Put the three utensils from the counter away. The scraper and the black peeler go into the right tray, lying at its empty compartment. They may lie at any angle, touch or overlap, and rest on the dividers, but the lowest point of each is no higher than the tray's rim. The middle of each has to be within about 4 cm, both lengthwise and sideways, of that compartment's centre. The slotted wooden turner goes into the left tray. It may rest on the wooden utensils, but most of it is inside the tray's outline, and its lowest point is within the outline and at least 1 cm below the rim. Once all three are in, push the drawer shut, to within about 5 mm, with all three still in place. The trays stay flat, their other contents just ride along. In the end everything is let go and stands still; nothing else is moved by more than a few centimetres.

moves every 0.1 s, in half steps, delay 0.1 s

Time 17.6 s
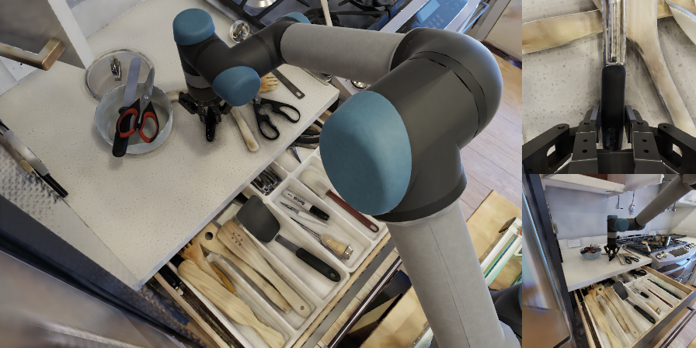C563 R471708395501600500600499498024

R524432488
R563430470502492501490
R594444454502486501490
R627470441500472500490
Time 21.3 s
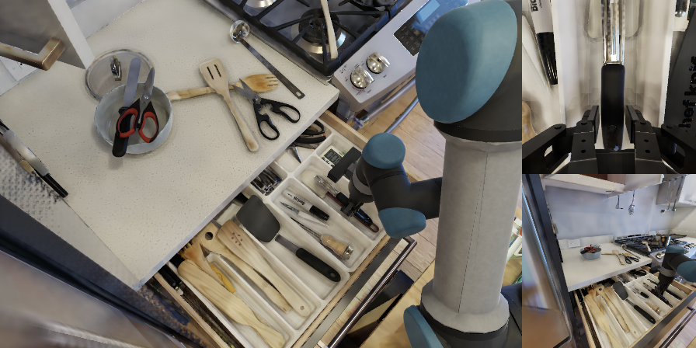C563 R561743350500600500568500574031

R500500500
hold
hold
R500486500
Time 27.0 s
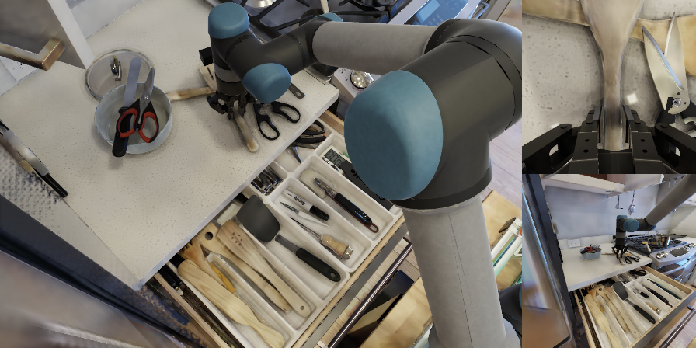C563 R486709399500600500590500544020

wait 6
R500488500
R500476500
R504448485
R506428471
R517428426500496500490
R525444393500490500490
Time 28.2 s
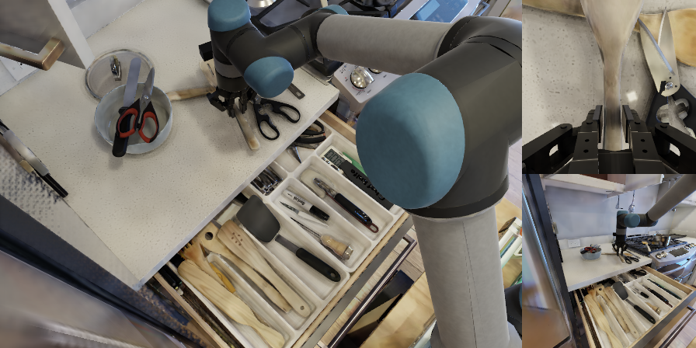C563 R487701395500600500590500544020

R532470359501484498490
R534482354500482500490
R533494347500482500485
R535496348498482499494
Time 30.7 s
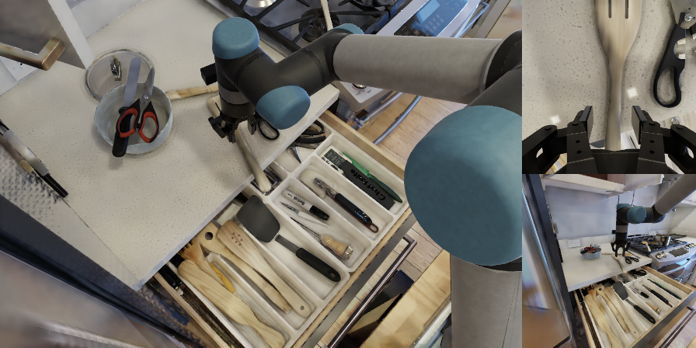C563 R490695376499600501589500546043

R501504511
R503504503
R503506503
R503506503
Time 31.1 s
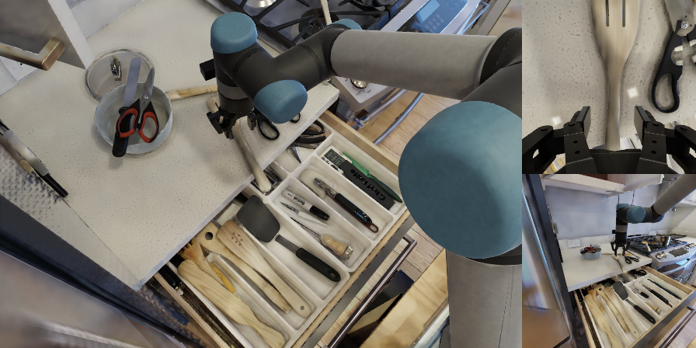C563 R490695378500600500589500545045

R503506503
R502504501
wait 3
R504516493500502500500
R508528486
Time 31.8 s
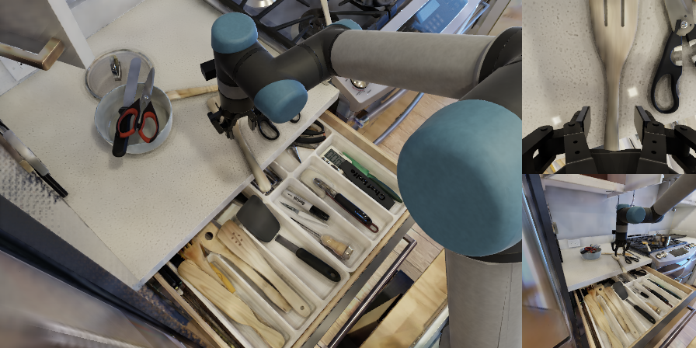C563 R490696378500600500589500545045

R511550482500504500500
R509562482
R505558489
R502542494
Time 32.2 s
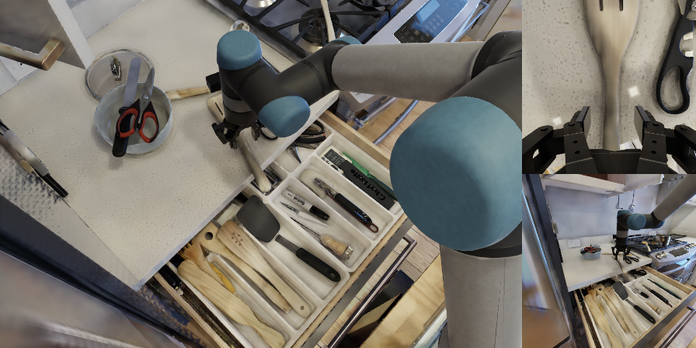C563 R492704376500600500590500543045

R499524498
R499518496
R499508498
R499504498
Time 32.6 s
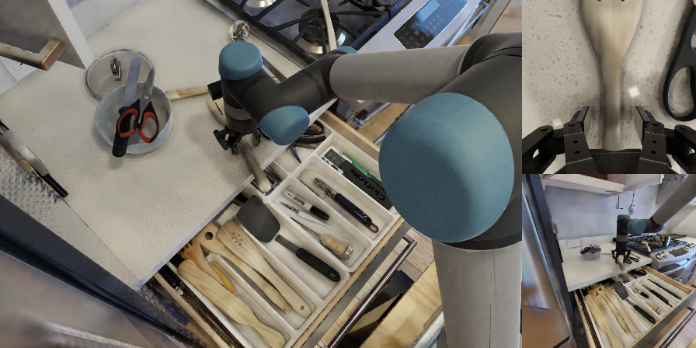C563 R492709376500600500590500543045

hold
hold
R499500498501500498460
R499500498501500498460
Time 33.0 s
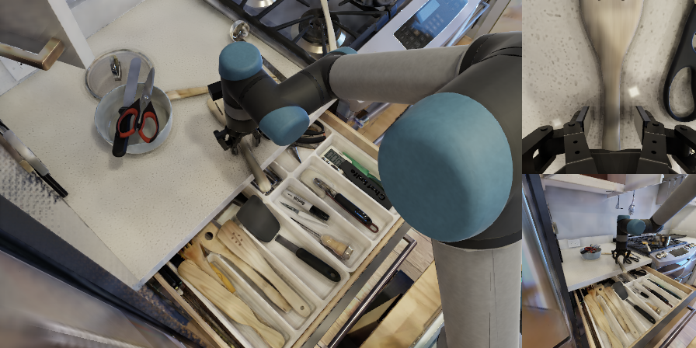C563 R492709376500600500590500543045

R499500498500500500460
R499500498500500500471
R501500498500500500481
R501500498500500500481
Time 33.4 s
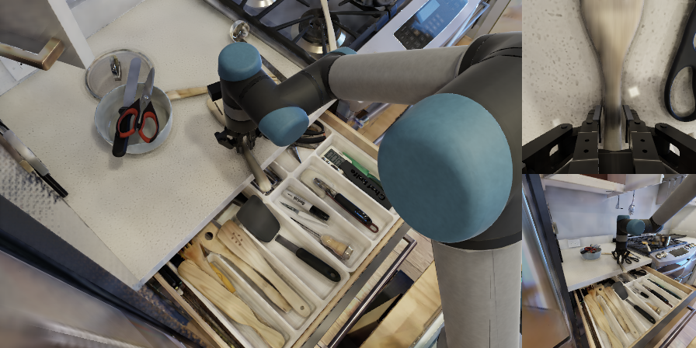C563 R492709375500600500590500543020

R500500500500500500481
hold
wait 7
R501488498
R501478498
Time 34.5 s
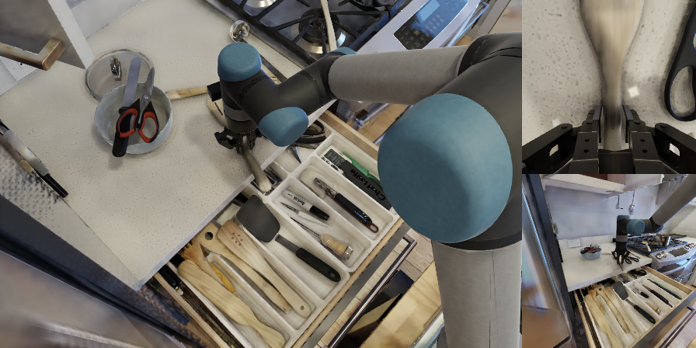C563 R492709375500600500590500543020

R504450485
R506430471
R515428425502494501490
R521444390502488501490
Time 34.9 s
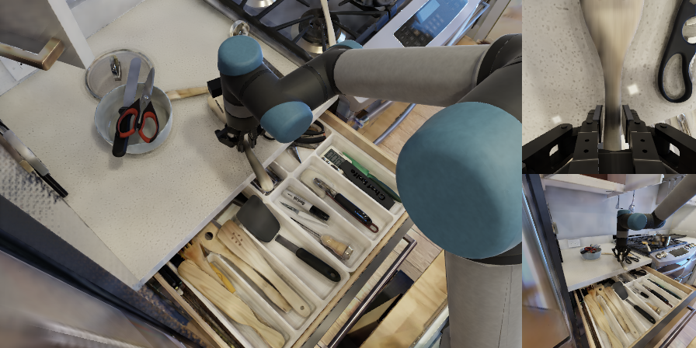C563 R493701371501600500590500543020

R528472358502480501490
R528486352501476502490
R530496346501472502490
R530496346501472502490
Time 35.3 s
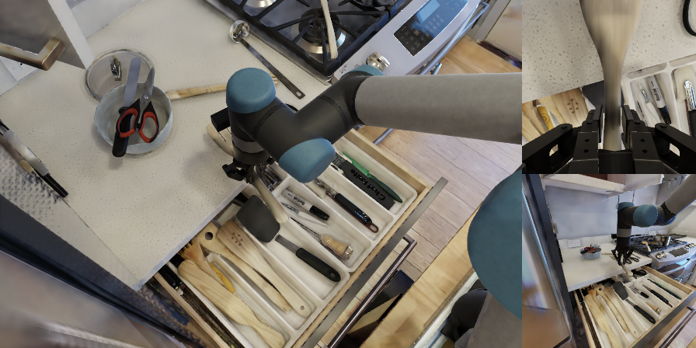C563 R499697343500600500583500555020

R530496346502474501490
R530498346502474501490
R528510358502474501490
R526524372501474502490
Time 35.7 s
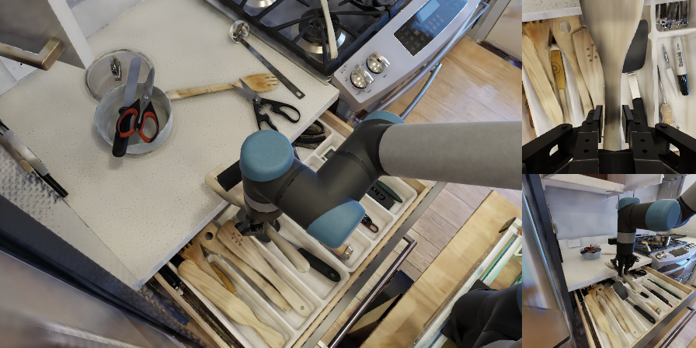C563 R504698319501600500575499566020

R517550411501484502490
R509568440501492502490
R501564475
R499548487
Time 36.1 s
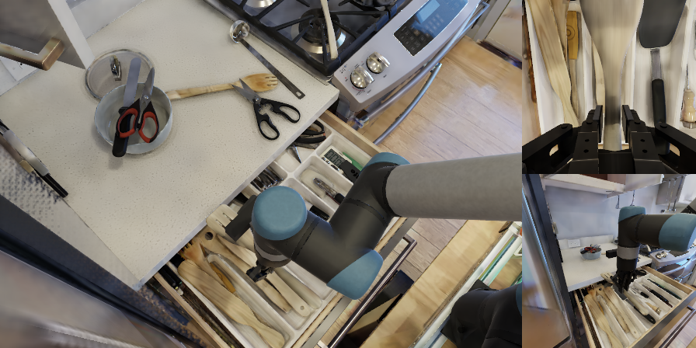C563 R508707304500600501568500573020

R498520499
R498508499
hold
hold
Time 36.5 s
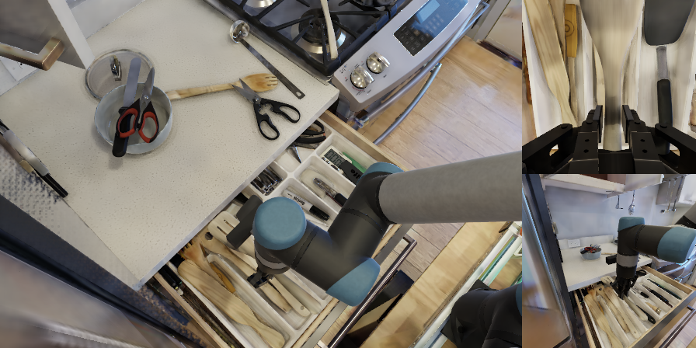C563 R508711303500600501568500573020

R498512499
R500528500
R499554502
R499570504
R488570513503500503490
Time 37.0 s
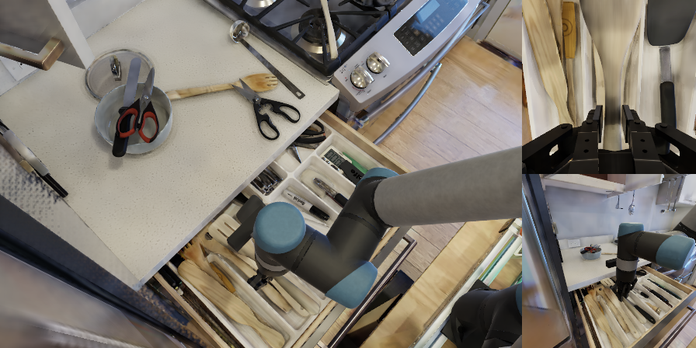C563 R508717303500600501568500573020

R479558521505500506490
R479560521511500512490
R487570515514500517490
R496566507514500517490
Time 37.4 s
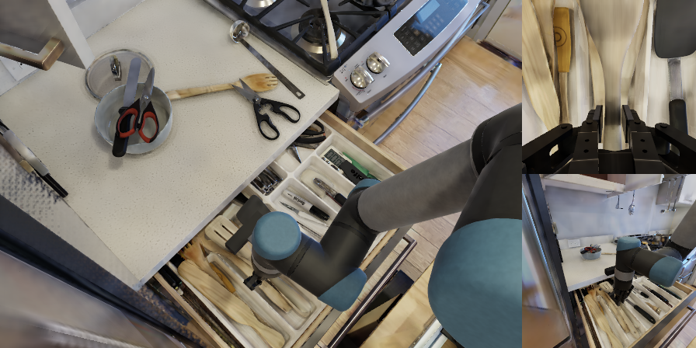C563 R505729306495600505568500573020

R499550504511500512490
R499532502507500506490
R500522500505500504490
R500510500501500502514
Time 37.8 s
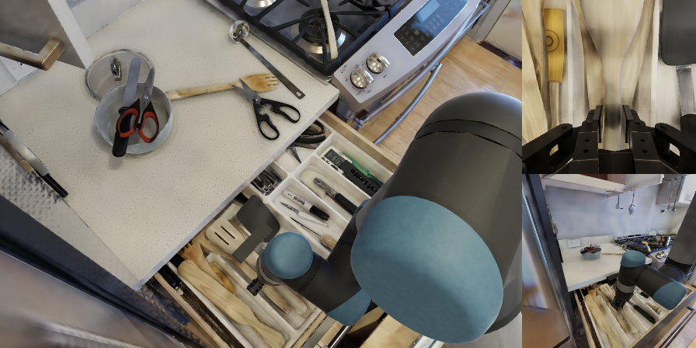C563 R504737306488599512568500573020

R500504500501500502509
R500502500500500500509
hold
hold
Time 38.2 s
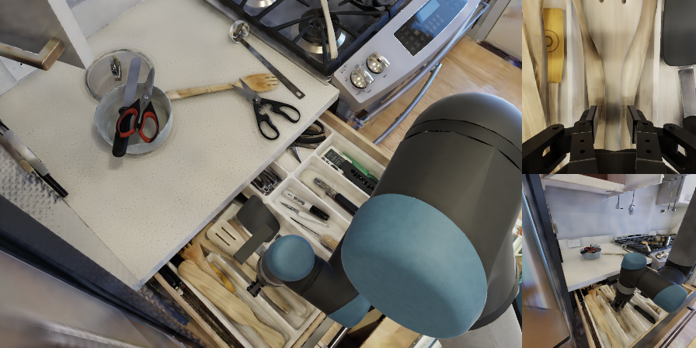C563 R504738306487598512568500573030

hold
hold
R500486500
R500472500
R503436490496500499500
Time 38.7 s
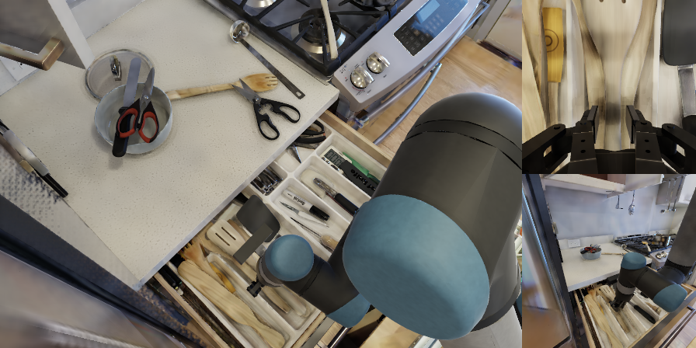C563 R504737306487598512568500573029

R504412478492500498500
R518394438481500493500
R527398406472500488500
R549422375469500491491
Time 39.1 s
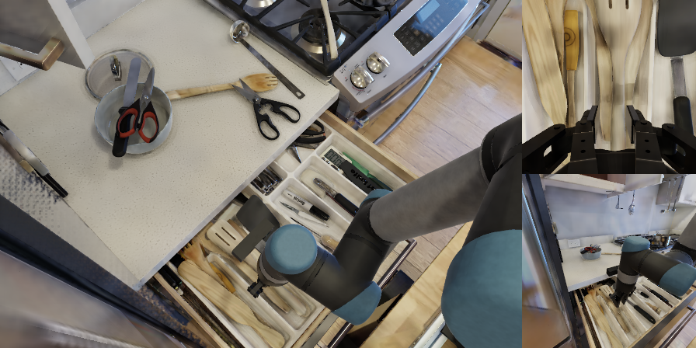C563 R507721297492600502568504573029

R561444368471500498491
R579474362477500506481
R585486364481500507490
R581502376485500510481
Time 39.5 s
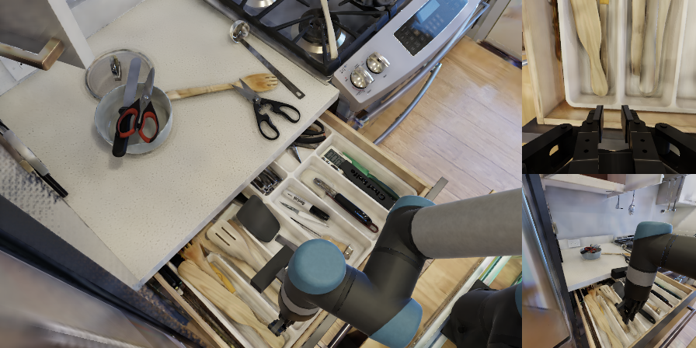C563 R518714276492599488568514572015

R569506389487500511490
R542534427496500513490
R523558457504500514500
R501570488511500513500
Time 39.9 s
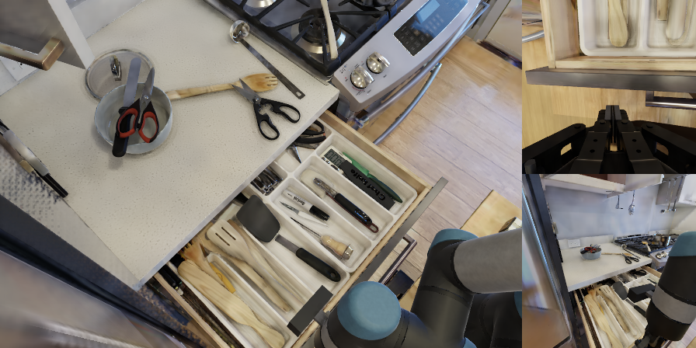C563 R529717259485597482567523571001

R496564501511498512500
R492544506508498509499
R496532505505500506499
R498514501
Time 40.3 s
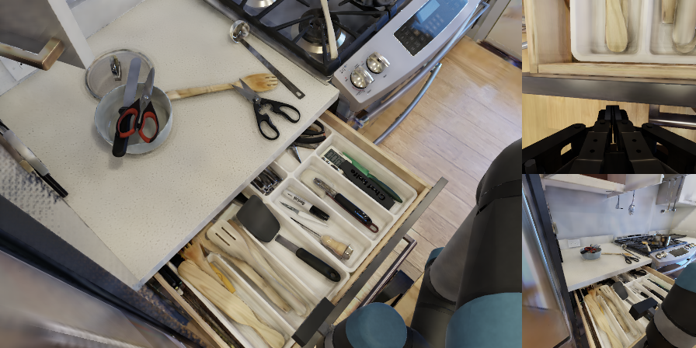C563 R528728258478597488565524572001

R499508502
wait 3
R497500503
R491500508
R486498513
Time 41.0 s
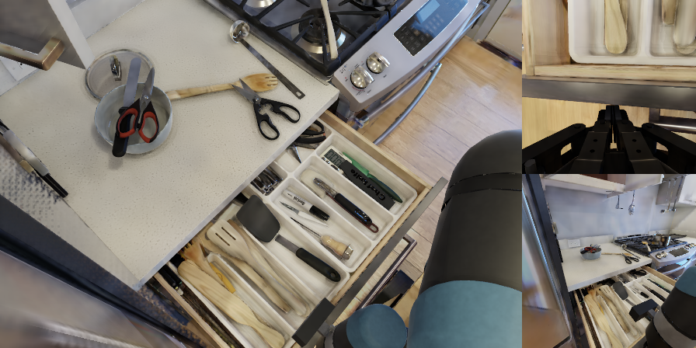C563 R528729259478597488565524572001

R483498516501500502499
R477498521503500503499
R471500527505500506499
R457500540507500506499
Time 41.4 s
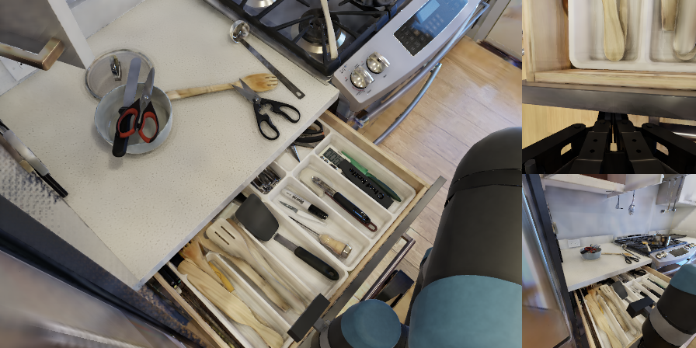C563 R525729261477597489565524573001

R448500550509500511499
R432500564513500514499
R423500572514500517499
R415500580516500517499
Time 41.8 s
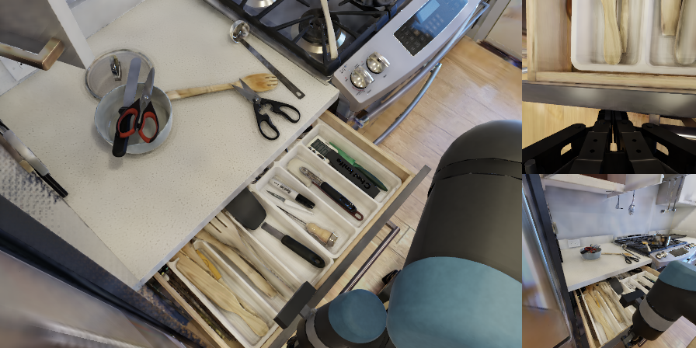C563 R514729271470595495563524574001

R414500581518500518499
R412502583519500520499
R412502583519500522499
R412502583519500522499
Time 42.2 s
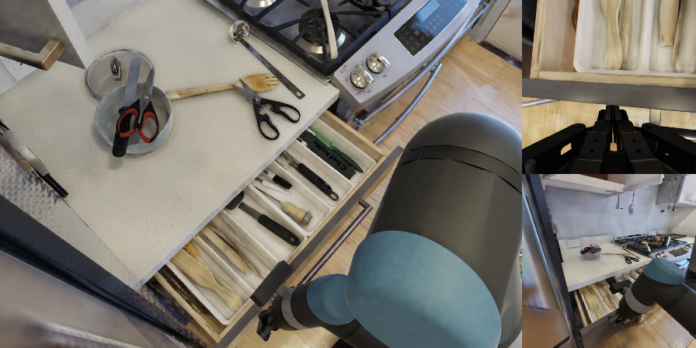C563 R501730284461592504560522577001

R414502583521502523499
R414502583521502523499
R414502583522500523499
R414502581522500523499
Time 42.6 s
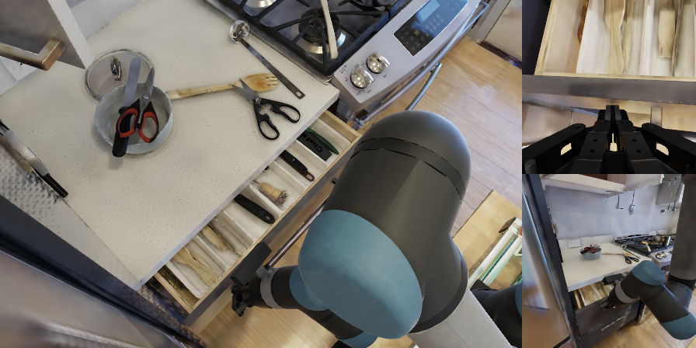C563 R484731299447583516557521579001

R414502581522500523499
R420502577521500523499
R425502574521500523499
R437502561517500520499
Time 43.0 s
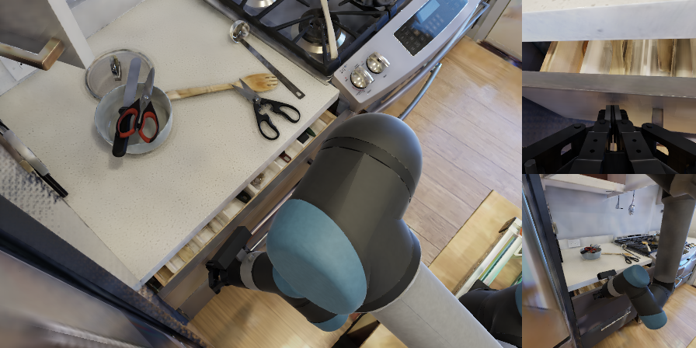C563 R471731311437574525554518582001

R445502555514500517499
R459502542511500512499
R467502534510502509499
R479502523507502506499
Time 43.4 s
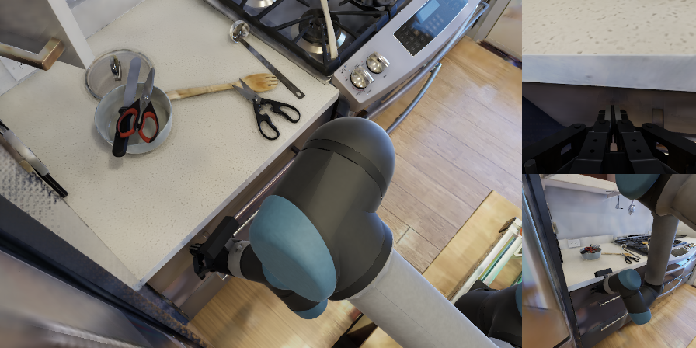C563 R461732321430564532553516583001

R485500516
R493500509
R497500503
hold
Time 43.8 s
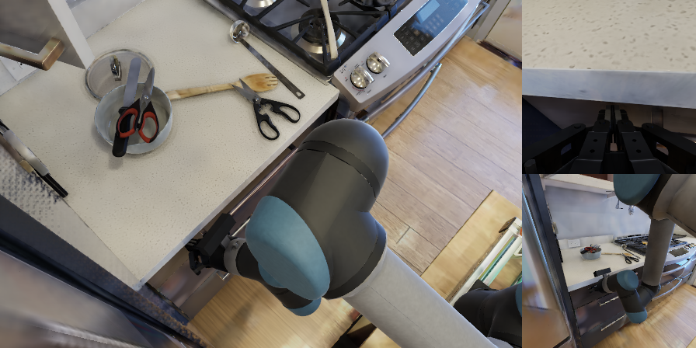C563 R460732322430563533553515583001

hold
R499500504
R497500503
R497500503
R499500504
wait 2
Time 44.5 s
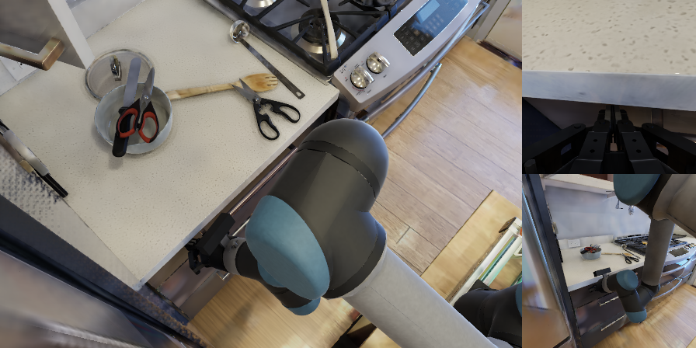C563 R459732323429563533553515583001

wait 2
R509496492
R517490484
R542472462500500500514
R558458444502500501507
R567444434501498502540
R559440438501498502540
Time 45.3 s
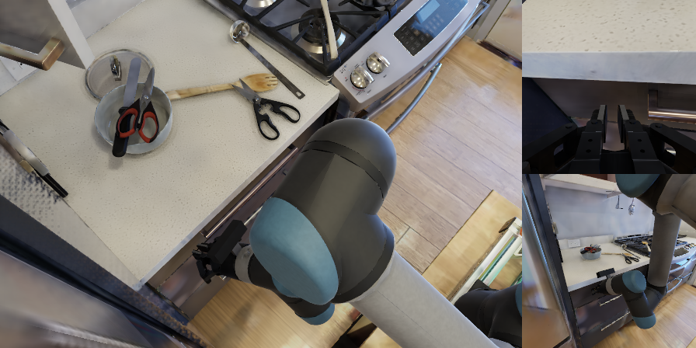C563 R467727316430563534553515583011

R542450456499498502540
R526464468500500500540
R508482486500500500540
R503488490500500500537
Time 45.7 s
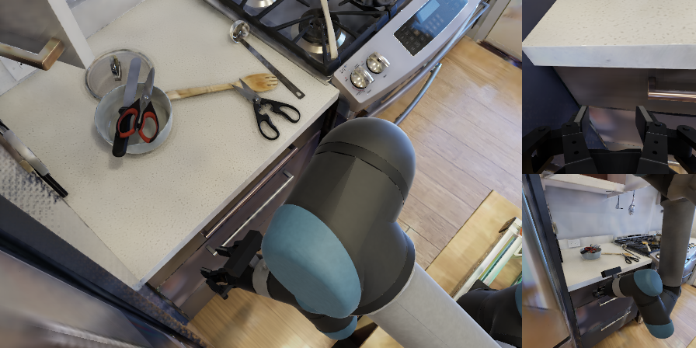C563 R474720309430563533553515583055

R499494496500498500524
R499496496499498502512
R499496496
R499496496
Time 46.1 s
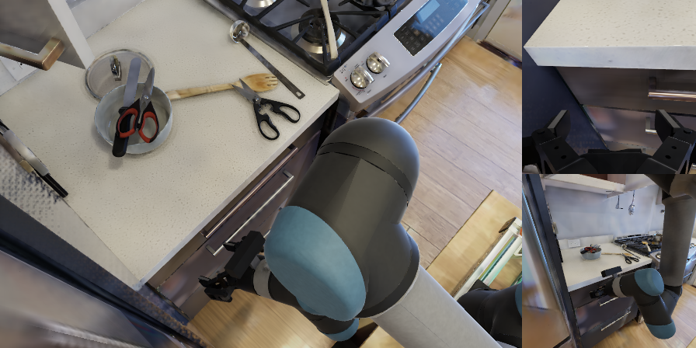C563 R475719309429562533553515584085

hold
hold
hold
hold
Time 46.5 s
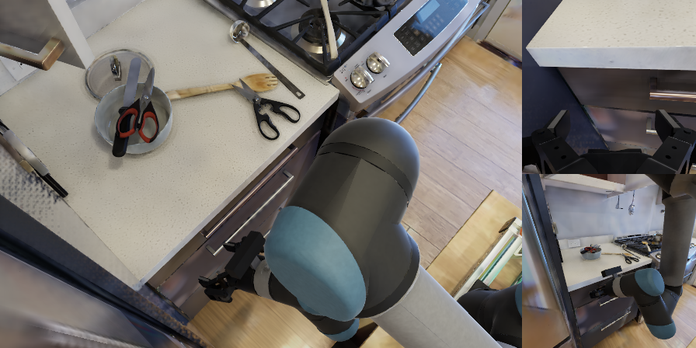C563 R475719309429562533552516584085

hold
hold
hold
hold
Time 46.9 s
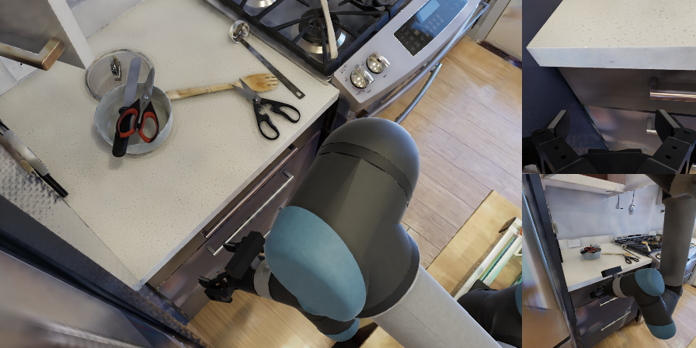C563 R475719308429562533552516584085

hold
hold
hold
hold
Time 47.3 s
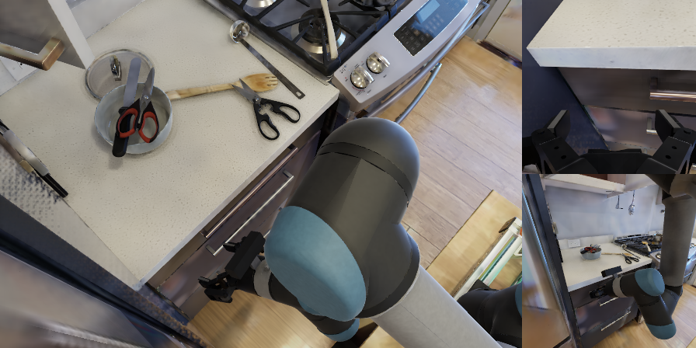C563 R475719308429562533552516584085

hold
hold
hold
hold
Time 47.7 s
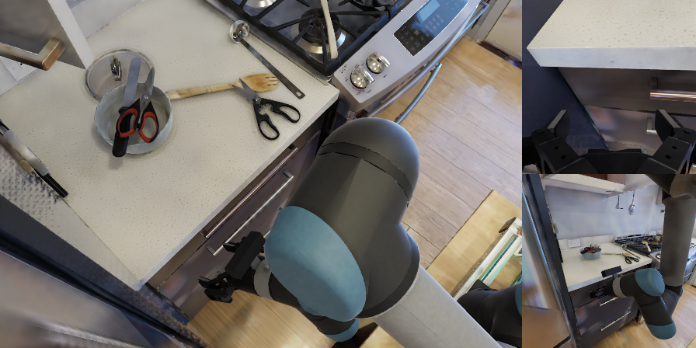C563 R475719308429562533552516584085

done
